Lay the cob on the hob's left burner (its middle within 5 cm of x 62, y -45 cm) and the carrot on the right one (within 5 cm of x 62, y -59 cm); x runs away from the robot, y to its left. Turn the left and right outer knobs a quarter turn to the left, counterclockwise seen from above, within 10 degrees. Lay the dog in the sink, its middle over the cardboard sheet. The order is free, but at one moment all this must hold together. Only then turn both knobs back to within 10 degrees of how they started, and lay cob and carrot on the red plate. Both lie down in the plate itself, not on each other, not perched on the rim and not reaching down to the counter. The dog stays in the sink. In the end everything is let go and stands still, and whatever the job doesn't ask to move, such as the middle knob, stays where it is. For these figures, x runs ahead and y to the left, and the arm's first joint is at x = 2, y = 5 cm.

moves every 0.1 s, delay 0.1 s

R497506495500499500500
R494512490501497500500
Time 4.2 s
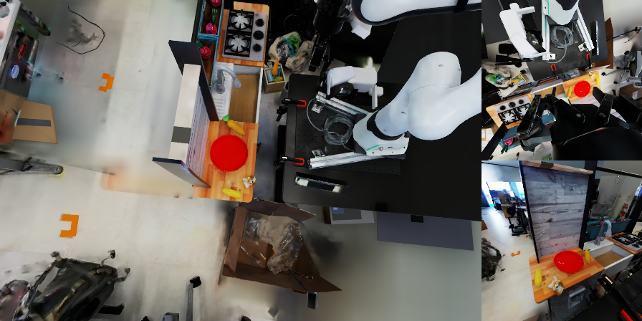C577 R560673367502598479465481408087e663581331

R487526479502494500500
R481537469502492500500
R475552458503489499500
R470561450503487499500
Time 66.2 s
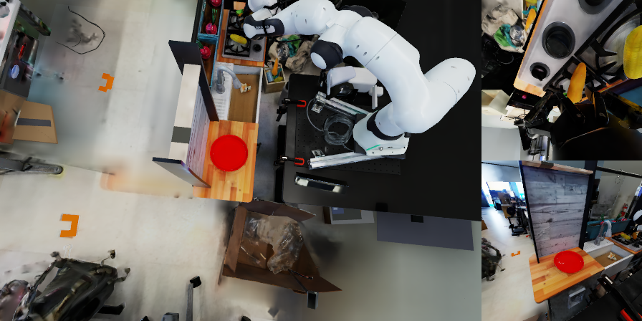C577 R508779503476589539415500447057e584675392

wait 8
R501488499
R501475498
R504467492499494498500
R506463486499488496500
R508470476497477492500
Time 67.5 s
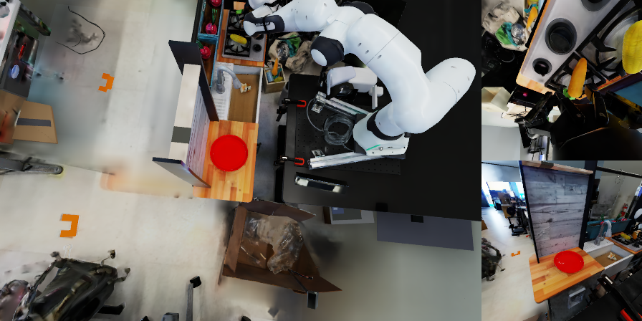C577 R508774504476589539417502444057e584669393

R511478468496468490500
R516487459495457487500
R520493452495450484500
R523494447494444482500
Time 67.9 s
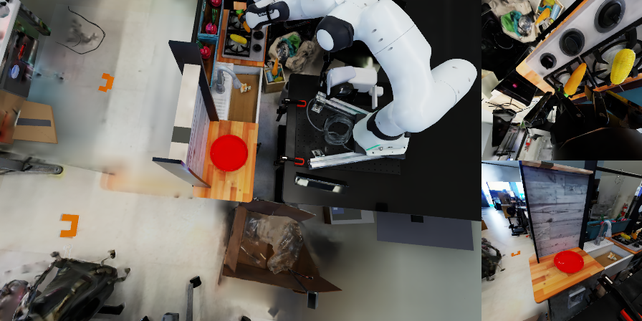C577 R512771497475593528444510418057e586656396

R522493444494441482500
R522492443494440482500
R522491443494440482500
R522492446495441483500
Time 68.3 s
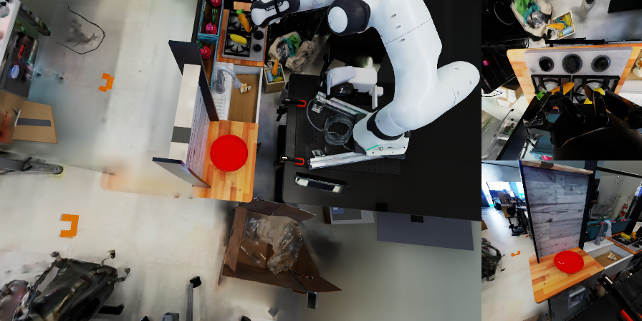C577 R519772483484598511502511401057e590647398

R521493449495441483500
R518497456495450486500
R515500463496458489500
R510508474497473494500
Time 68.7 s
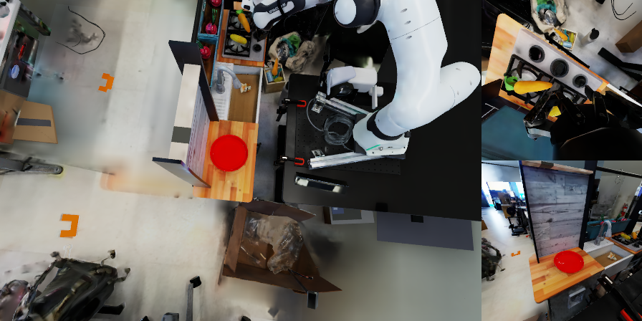C577 R524773471498600502553503415057e591642398

R507514482498485497500
R503510489498493499500
R499505494499496501500
R497500497500497501500
